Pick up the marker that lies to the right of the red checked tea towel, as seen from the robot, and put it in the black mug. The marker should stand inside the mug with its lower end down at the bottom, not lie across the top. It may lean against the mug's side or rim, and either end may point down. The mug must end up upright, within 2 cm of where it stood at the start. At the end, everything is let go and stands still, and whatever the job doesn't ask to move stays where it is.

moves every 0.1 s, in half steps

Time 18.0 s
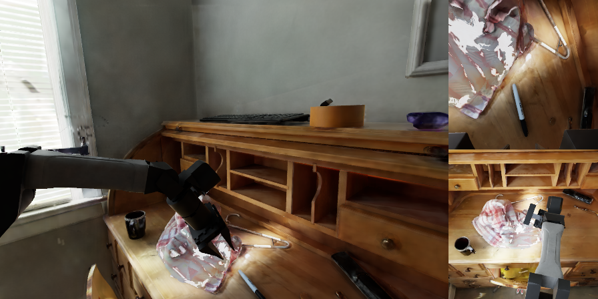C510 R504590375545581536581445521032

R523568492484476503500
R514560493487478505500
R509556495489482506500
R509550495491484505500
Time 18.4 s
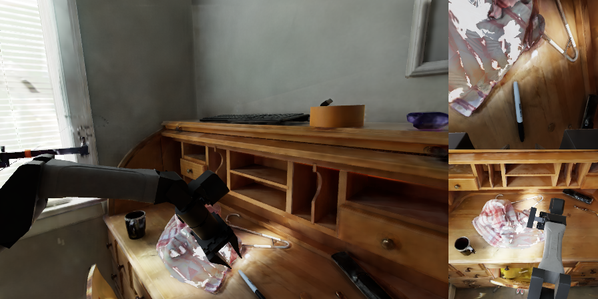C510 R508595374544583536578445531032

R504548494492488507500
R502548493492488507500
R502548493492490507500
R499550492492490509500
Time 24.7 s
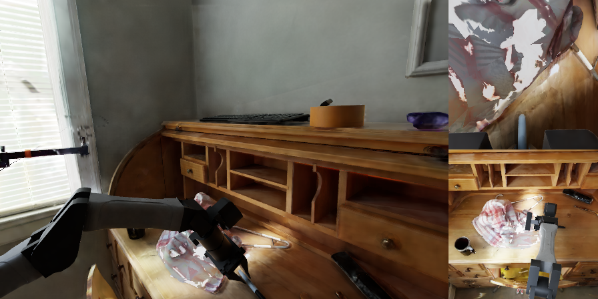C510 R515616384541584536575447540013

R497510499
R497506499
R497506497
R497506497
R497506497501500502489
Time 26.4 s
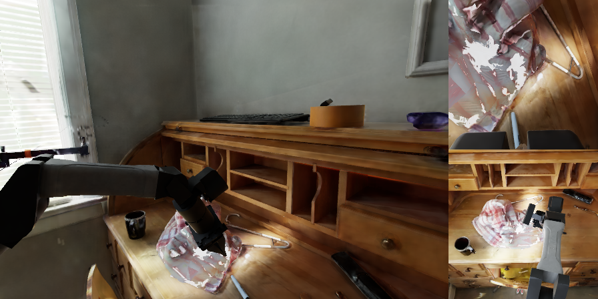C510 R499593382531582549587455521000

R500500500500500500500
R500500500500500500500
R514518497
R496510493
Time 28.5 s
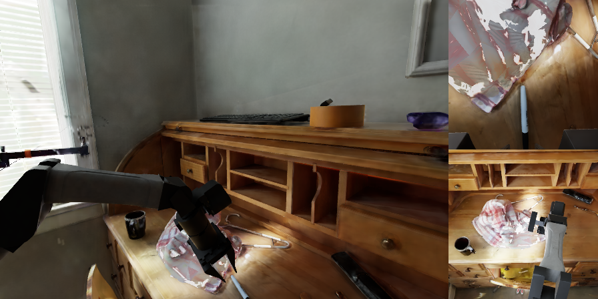C510 R504601371535588531583455534031

R517500488494498496500
R514498491494498496500
R512498492
R511498494
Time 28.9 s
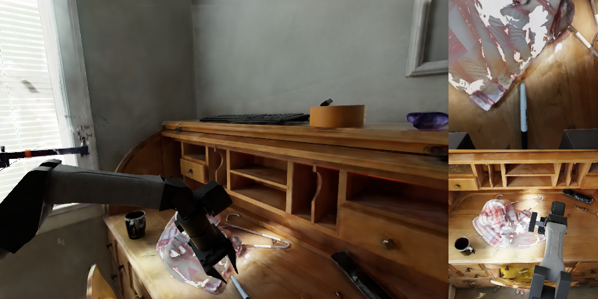C510 R504602370535588530582455535031

R511500494
R509498495
R507500496
hold
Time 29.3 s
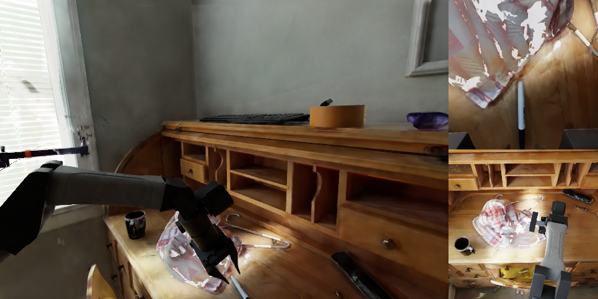C510 R506601370536588529581454536031

hold
hold
hold
R503522520503500501490
R505536534502500499490
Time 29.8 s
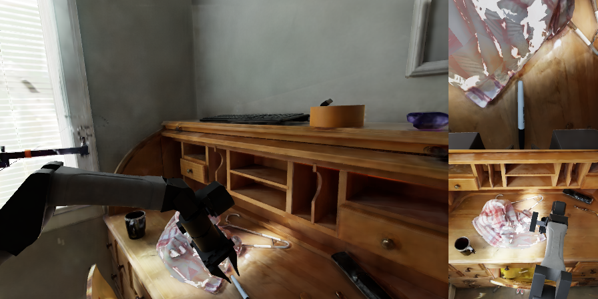C510 R506603370536589529582455536021

R507548544
R507544544
R508530548
R511506538504502494500
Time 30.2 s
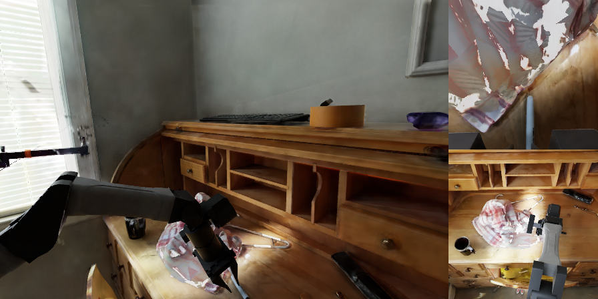C510 R506612374534590528583458537021

R516498528506504494500
R517500519506504494500
R514508516505504496500
R509510514
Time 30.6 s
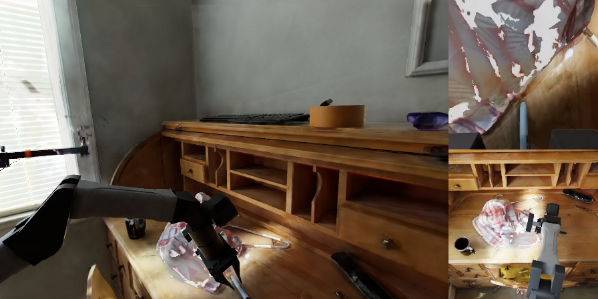C510 R508612376535589528582456536021

R507512514
R507508514
R508504516
R510504516
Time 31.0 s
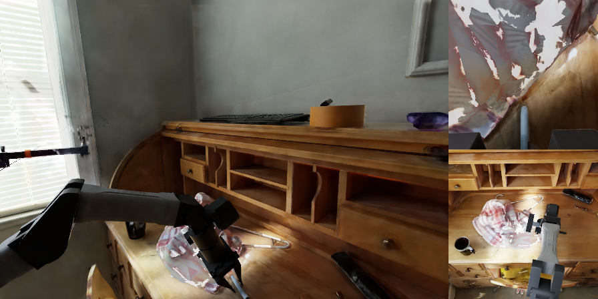C510 R509615376535589528582456536021

R508506516
R505502515
R503500514
R503498514
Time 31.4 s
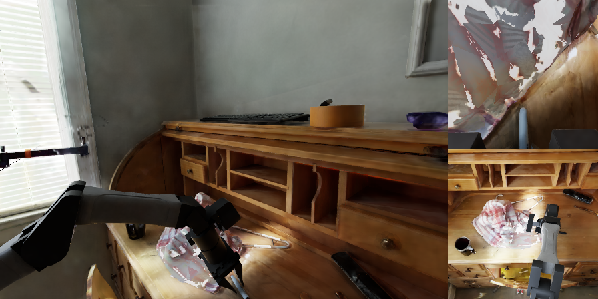C510 R509615376535589528582456536021

R502498512
R500498513
R500498513
R500500513
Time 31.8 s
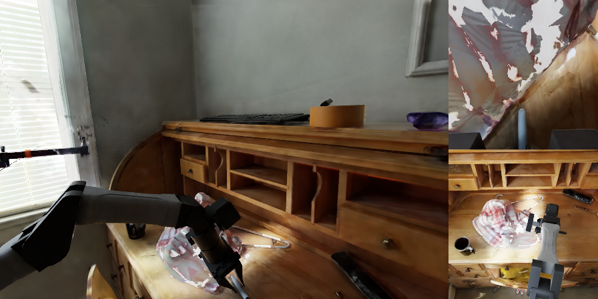C510 R510615377536589529582456535021

R499500511
R500500506
hold
R499502496
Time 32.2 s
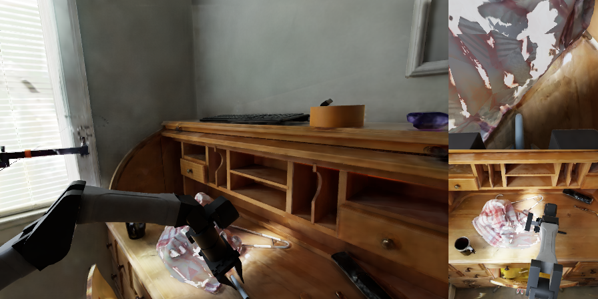C510 R510615378537588530582454535021

R499502496
R499504496
R499504496
R499504496
R499504496
R499504496
R499504496
R497504497
R497504499
hold
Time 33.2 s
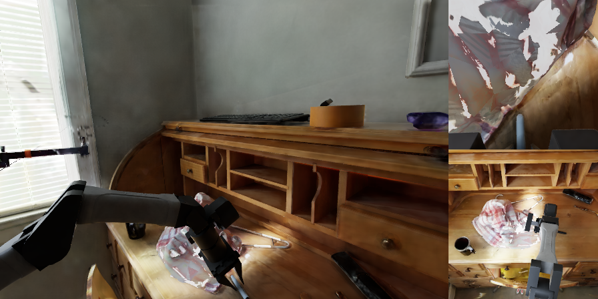C510 R509615378536588529582455535021

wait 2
R500500500
R498502501
R499506503
R499508503
R500506500
R500506500
R500506500
R500506500
R500506500
R500506500
R500506500
R500506500
R500506500
R500506500
R500508500
R500508500500500500490
R500508500500500500490
R500506500500500500486
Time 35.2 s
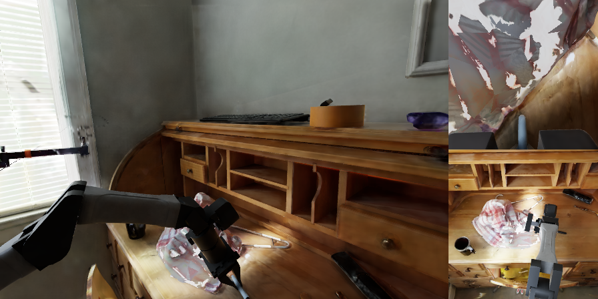C510 R510616378537588529582454535009

R500504500500500500489
R500502500500500500491
R497502499498500501492
R497502499498500501492
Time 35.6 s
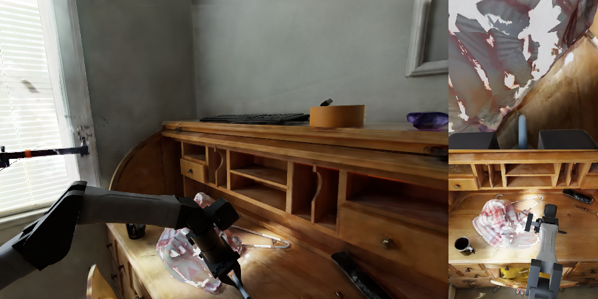C510 R510616378538588529582454535008

R497502499
R497502499
R497502499
R497502499
R497502499
R497502499
R497502499
R497502499
R497502499
R497502499
R497502499
R497502499
R497502499
R497502499
R497502499
R497502499
R496478499
R495454498
R480412492508502506492
R468370486516504509492
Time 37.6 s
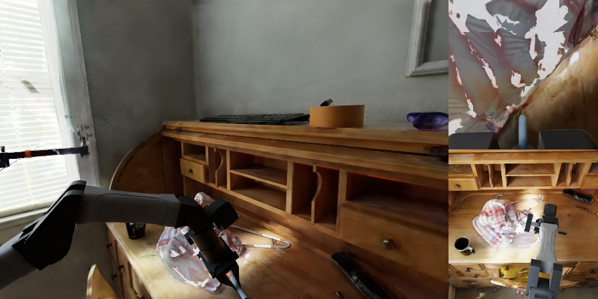C510 R507616377534590528584458535008

R452332491529510511492
R469338502530508502492
R467322507539512502492
R450332515544514504492
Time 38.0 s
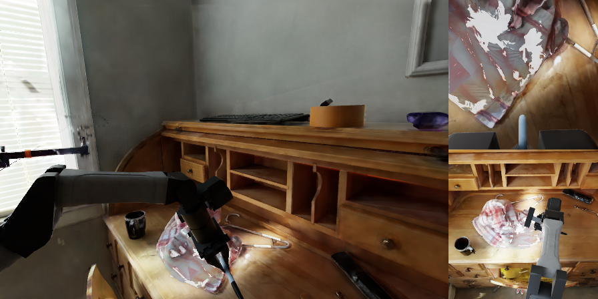C510 R500599376529589535588461527008

R422342520549516513492
R438374521539512508492
R434372535542512507492
R425372547544514506492
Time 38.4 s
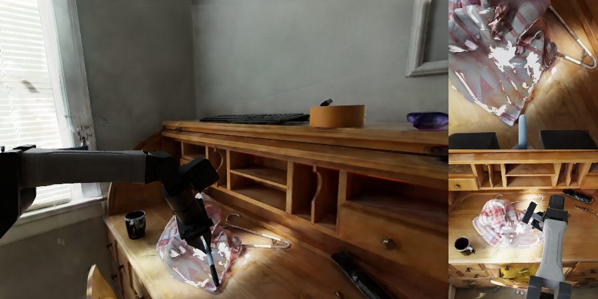C510 R488588377523586545594468514008

R414384553545514508492
R422382563546514503492
R434382573548512498492
R463398559540508493492
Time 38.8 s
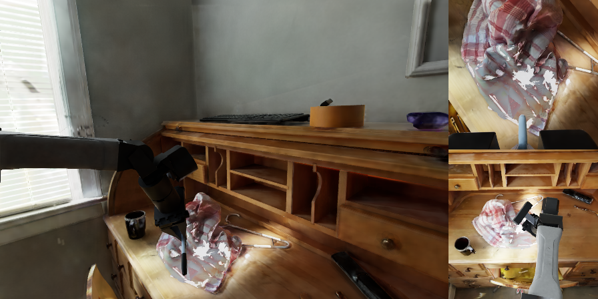C510 R473581382518582555597477503008

R465408558538510493492
R462414562539510495492
R445414567541512497492
R462410562538508493492
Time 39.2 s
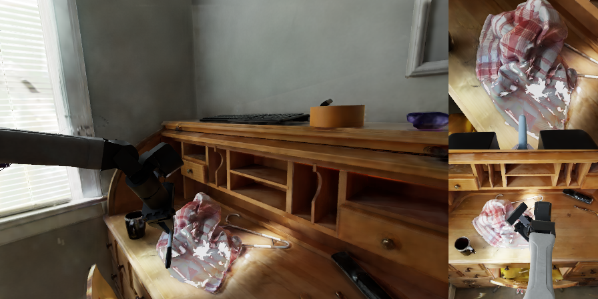C510 R464580388517577561598483495008

R463408565539508491492
R467408570542510492492
R451416574543512496492
R465418565538508493492
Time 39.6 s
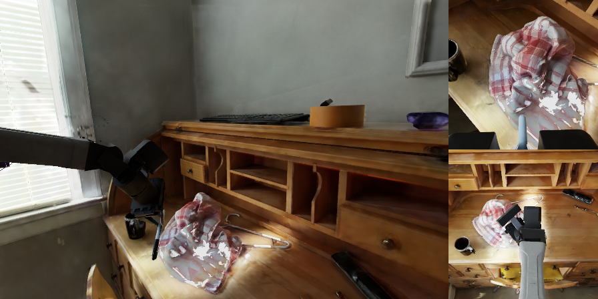C510 R455578395517572567599488488008

R465418571540508495492
R466418573542510494492
R458422576543512496492
R468420566539508495492
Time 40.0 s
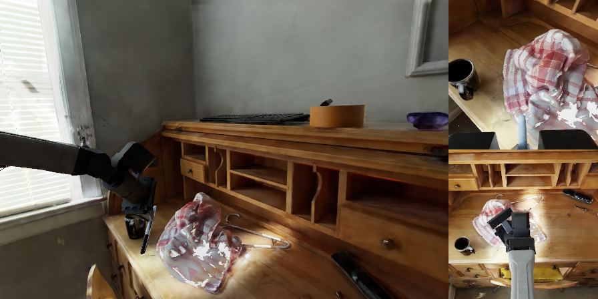C510 R446579403516566573598495483008

R480416564537510491492
R492416556537510490492
R492422549535510490492
R492424545532508489492
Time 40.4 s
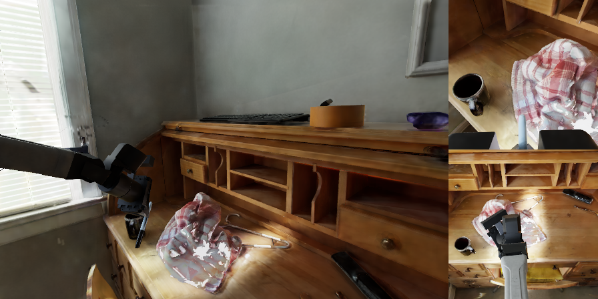C510 R442579409517560578598500478008

R493422542530506488492
R498420539528506488492
R501418534527506487492
R502420531525506487492
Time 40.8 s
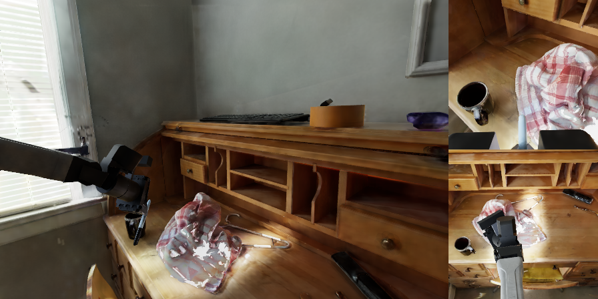C510 R439578413519557580597502476008

R500424530525504487492
R498426530523504488492
R502426525523502488492
R505424520521502487492
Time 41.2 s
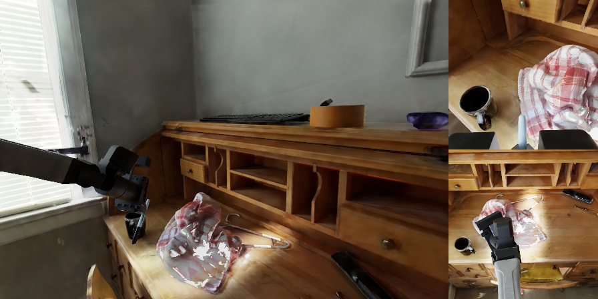C510 R438579415519556581597504475008

R508422516521502487492
R508424516520502485492
R507424514518500485492
R507424514518500485492
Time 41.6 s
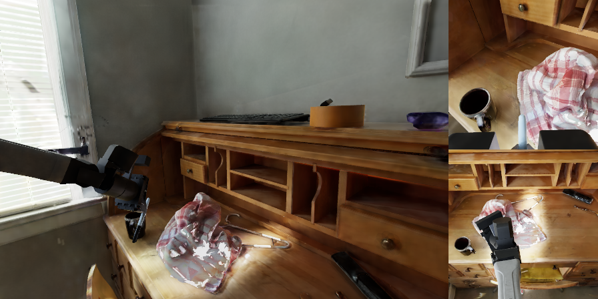C510 R438577415521554582596503474008

R507432514517500488492
R506448513513500489492
R506472511507500496492
R504488507
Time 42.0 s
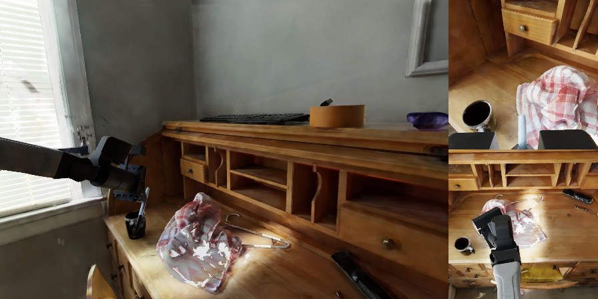C510 R439569417523547585596500474008

R503496503
hold
R499510498
R499512498
R499512498
R499512498
R499510498
R499510498
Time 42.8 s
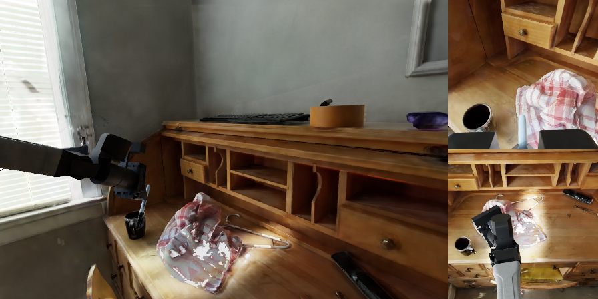C510 R439568417524546585596499474008

R499510498
R499510498
R500506500
hold
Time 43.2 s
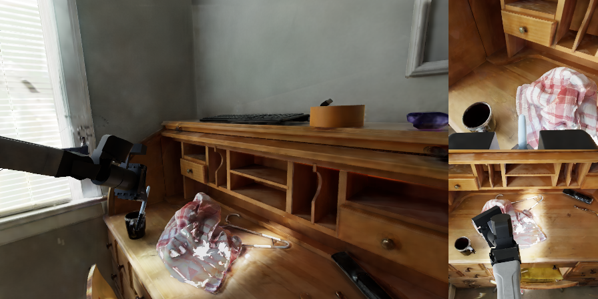C510 R439569417523547585596500474008

hold
hold
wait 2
R486496526509498497492
R471492552517498494492
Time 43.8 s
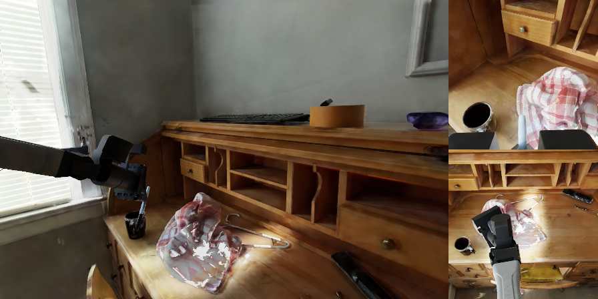C510 R438569418523546586597500474008

R471492552517498494492
R466498560519500494492
R471502563521504495492
R482506546518506496492
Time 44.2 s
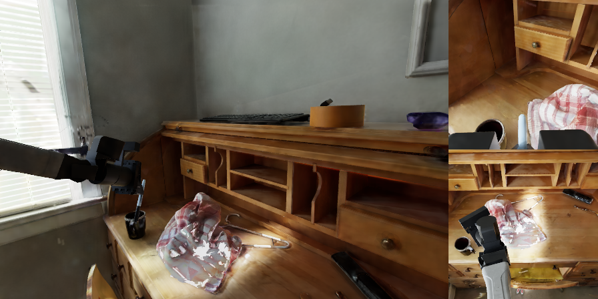C510 R432567428522538590597500476008

R476502555520504495492
R474496560523504494492
R481496549519504494492
R473498556521502495492
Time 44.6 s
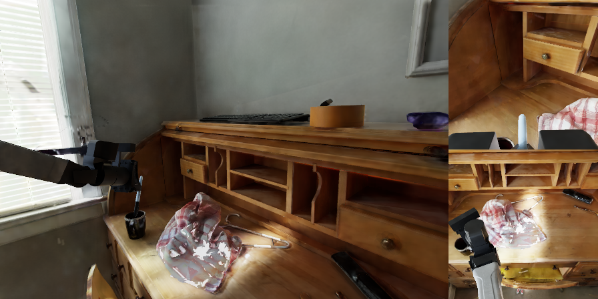C510 R427567438522529593597500477008

R470498561523504494492
R480500547520506495492
R473500551521504495492
R471494557525504493492
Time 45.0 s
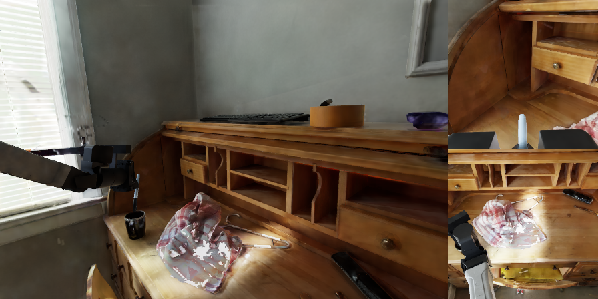C510 R422567447522521595597500478008

R483492544521504495492
R480504547516504497492
R485508549511504496492
R493522536509506497492
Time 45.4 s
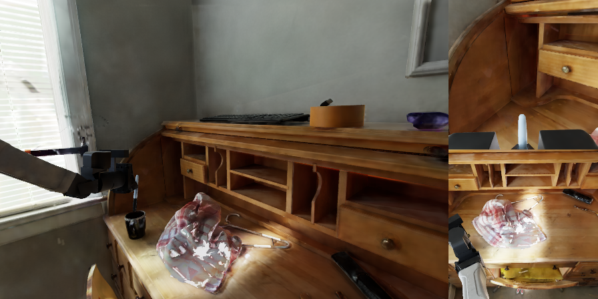C510 R418571454522517596597500477008

R496536518509504497492
R499554498508504497492
R504564488508504497492
R504568486504504499492
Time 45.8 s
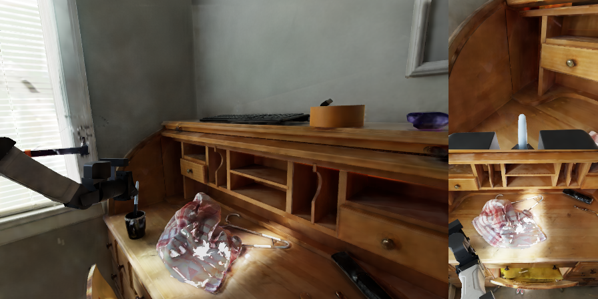C510 R417579456523515596597500477008

R502560487
R501542489506502498492
R503528490508502497492
R503524490508502497492
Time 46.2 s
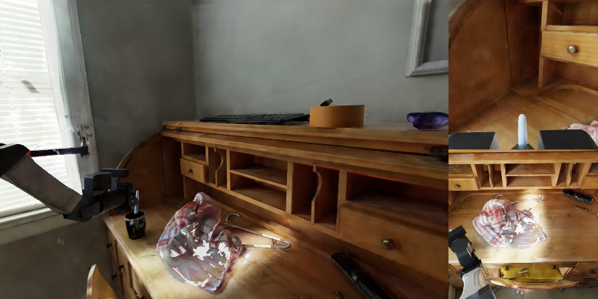C510 R417587455523515596597500477008

R501524491506502498492
R499518490
R499518490
R501520489
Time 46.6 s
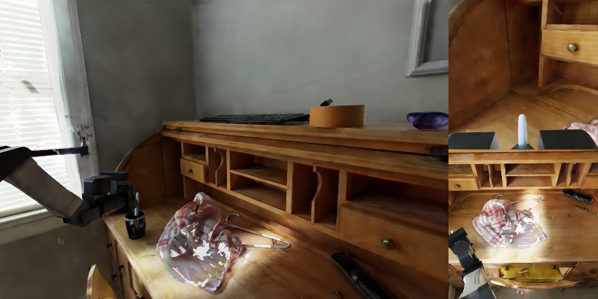C510 R417588455523513596597499477008

R501526489
R500532487
R500528487
R500520487
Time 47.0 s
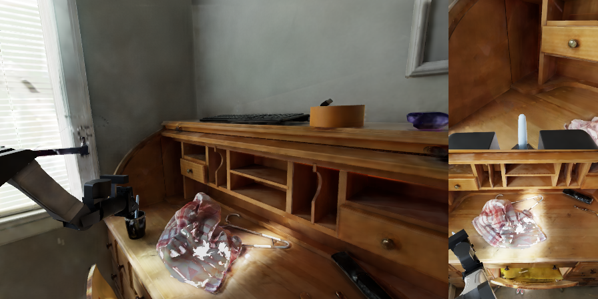C510 R417591454523514596597499477008

R501510489
R501508489
R501510489
R501512489
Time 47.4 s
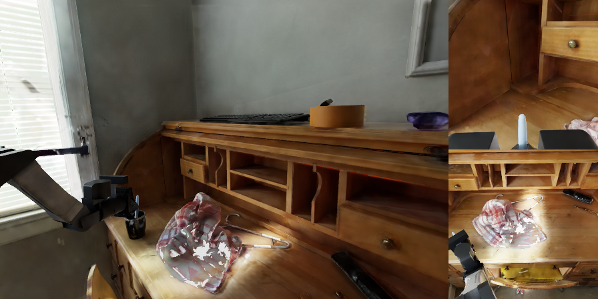C510 R416591454523513596597499477008

R499510492
R501504496
hold
hold
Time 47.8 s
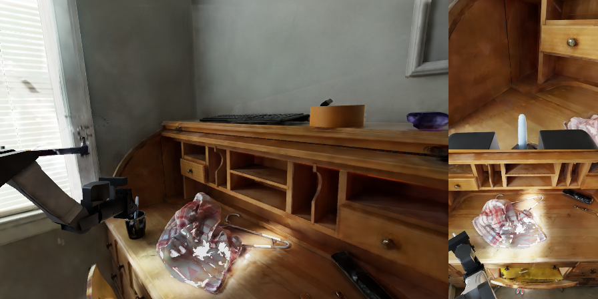C510 R416592453524513596597499476008

hold
hold
R500504500500500500525
R500504500500500500525
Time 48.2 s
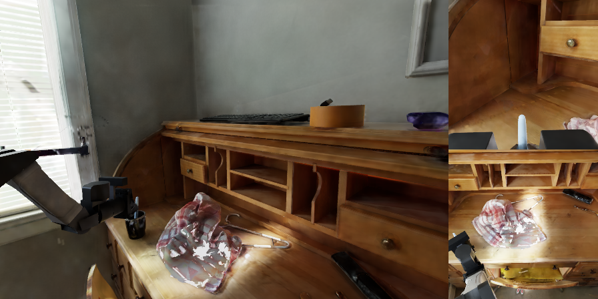C510 R416592453524512596597499476021

R500502500500500500522
hold
hold
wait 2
R492492471496500501506
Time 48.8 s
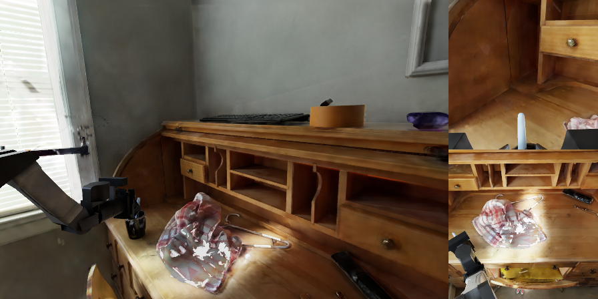C510 R416593453524513596597499476034

R487484443492500503506
R482472428491500503500
R482436417484500501505
R483418408476500504505
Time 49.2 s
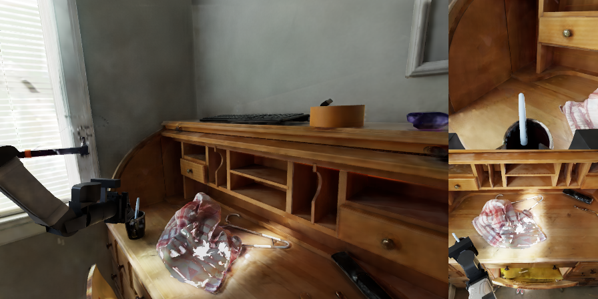C510 R413590442524520595597501475043

R480402403466498505510
R477404402460498507507
R481452426465496508500
R484496455470496506500
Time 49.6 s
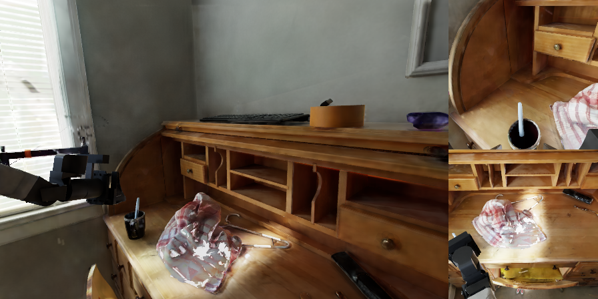C510 R411573430525529592597500474052

R489526474477496506500
R492528482480496505500
R495510491490496501500
R497500497494496500500
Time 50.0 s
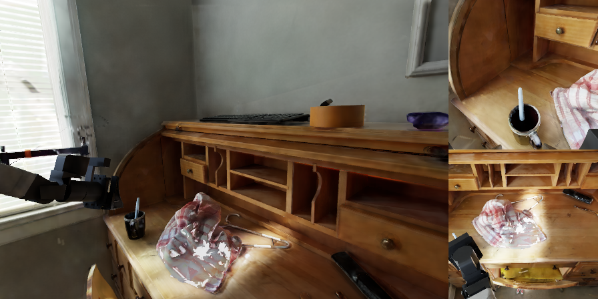C510 R410578427524538589597500474052

R500490500
R501486504
R502484506
R501488504
